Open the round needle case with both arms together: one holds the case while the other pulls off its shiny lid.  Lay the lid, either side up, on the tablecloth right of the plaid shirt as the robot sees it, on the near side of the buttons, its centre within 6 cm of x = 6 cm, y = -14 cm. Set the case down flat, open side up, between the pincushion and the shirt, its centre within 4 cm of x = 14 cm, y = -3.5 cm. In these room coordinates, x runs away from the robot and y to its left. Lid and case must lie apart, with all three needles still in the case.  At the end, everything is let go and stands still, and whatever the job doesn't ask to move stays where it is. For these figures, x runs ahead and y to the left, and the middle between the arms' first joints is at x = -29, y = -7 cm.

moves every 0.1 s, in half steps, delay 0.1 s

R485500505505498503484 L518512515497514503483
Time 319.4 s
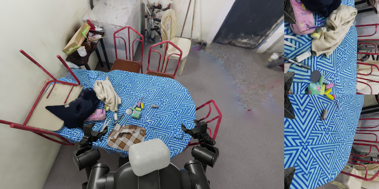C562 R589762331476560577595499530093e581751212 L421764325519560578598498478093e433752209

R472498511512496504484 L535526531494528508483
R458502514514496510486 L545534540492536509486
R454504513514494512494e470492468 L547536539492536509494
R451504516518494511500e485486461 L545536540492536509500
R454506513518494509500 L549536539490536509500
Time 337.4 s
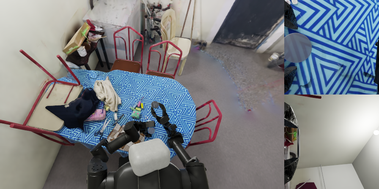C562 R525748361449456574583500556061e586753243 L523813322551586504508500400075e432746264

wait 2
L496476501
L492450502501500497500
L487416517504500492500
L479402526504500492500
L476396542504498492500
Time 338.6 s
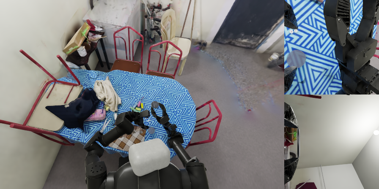C562 R525748361449456574583500556061e586753243 L516778332559580504509499400075e424737273

L474398550503498495500
L473398553504498494500
L476400554504498492500
L480402555502496493500
L509426554502496493500
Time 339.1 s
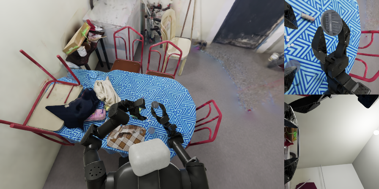C562 R525748361449456574583500556061e586753243 L510753344564577505509499400075e423728283

L538450553504498492500
L547470539502500493500
L546484531
L544496525501500496500
L540502520
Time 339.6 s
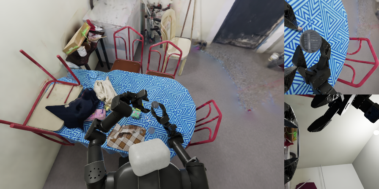C562 R525748361449456574583500556061e586753243 L518744354568573507511500401075e430722290

L528502516
L521500512
L516502511
L514506510
L513506508
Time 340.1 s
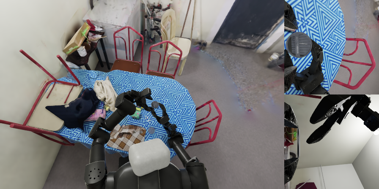C562 R525748361449456574583500556061e586753243 L525744357569572507511499401075e436722292

L511504507
L511504507
L511504507
L511504507
L506502506e496490506
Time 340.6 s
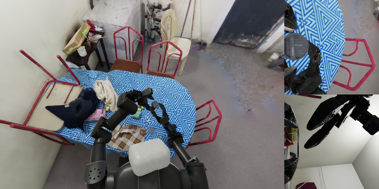C562 R525748361449456574583500556061e586753243 L527746359569572507511499401075e439722293

L503500503e491490505
L495500504
L497500503
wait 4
L500506500
L501510502
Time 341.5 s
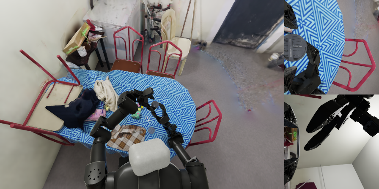C562 R525748361449456574583500556061e586753243 L528746359569572507511500401075e438720294

L500514500
L500516500
L502516499
L500510500
L499504498500500500475e490494501
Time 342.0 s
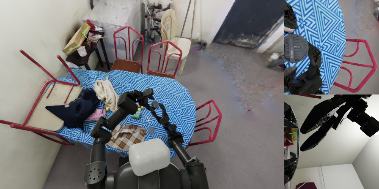C562 R525748361449456574583500556061e586753243 L528749360569572507511500401075e438721293

L499502498500500500475e488492502
L498500501500500500480
L501498502502500499491
L500498500502500499491
L500498500500500500491
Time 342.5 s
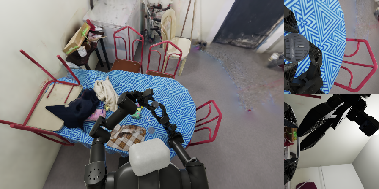C562 R525748361450456575583500556061e586753243 L528749359569572507511500401060e437721293

hold
hold
hold
R500500500500500500517
R500500500500500500517
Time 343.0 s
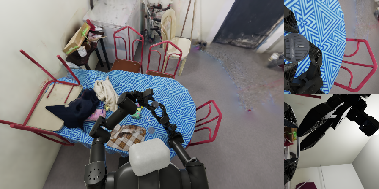C562 R525748361450456574583500556062e586753243 L528749359569572507511500401060e437721293

R511516494495500497513
R521532487492500494505
R546530479489500493500 L485502492500494500490
R561520476489500493500 L470500487500488500490
R556510479492500494500 L472498486500490500490
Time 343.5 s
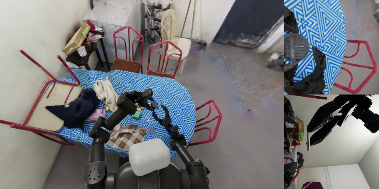C562 R531753358447463577582500557076e592751239 L526749359569572509514500401060e435722292

R554510478492500494500 L464510480502484499490
R560510476489500493500 L451524474502476499490
R554512480489502493500 L457528472499480498490e468536460
R541506482494502496500 L471540476499482498490e482540458
R533506485495500497500 L472554480500478500490
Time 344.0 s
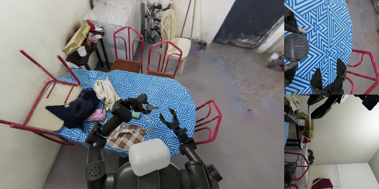C562 R545757353446473580583500556076e605745231 L516753354566572521530500405060e429730284

R532504487494500496500 L479566473497478499490
R519500494 L481564475499478498490
R508498498e498500492 L480566477499478498490
Re492506494 L481564475497478499490
L481564475497478499490
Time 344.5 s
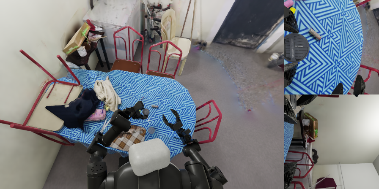C562 R549758351445477580583500556076e610742229 L509769350560572535549501413060e430742269

R501496502 L481566475499478498490
R498496501 L482566477499478498490
L481566475497478499490
L481566475499478498490
L480564477499478498490
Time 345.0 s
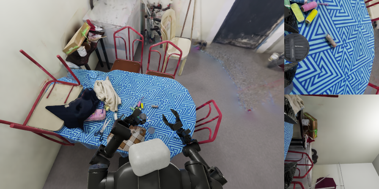C562 R549758351445476580583500556076e609742228 L503787346551572548568501426060e435752250

L484568476497478499490
L486568482497482499490
L491556484497488499490e507506458
L493548492497492499490
L497542497
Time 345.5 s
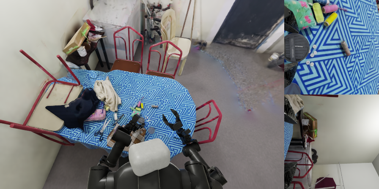C562 R549757351445476580583500556076e609742228 L500800343545572554577500436060e439756237

L498542494
L501532496e487498498
L501524497e484498501
L496520499
L502516499
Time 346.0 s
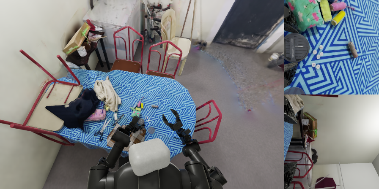C562 R549757351445476580583500556076e609742228 L499808342544572554577499437060e438756235

L501514497
L501514497
L501514497e485496505
L501516497e483496506
L498512501
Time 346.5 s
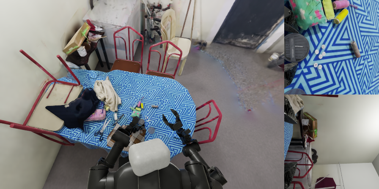C562 R549757351445476580583500556076e609742228 L500811342545572554577499437060e436756236

L502506499501502502514
L501500497500502500511
L500498500500500500508
hold
hold
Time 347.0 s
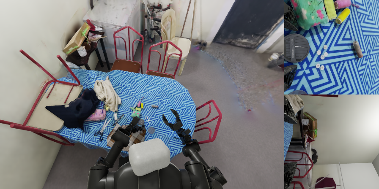C562 R549757351445476580583500556076e609742228 L499812342544572553577500436070e435755236

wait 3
L497482497500508500500
L493466492499514503500
L484446489499520504500
L481438481499526503500
L467430475499530504500
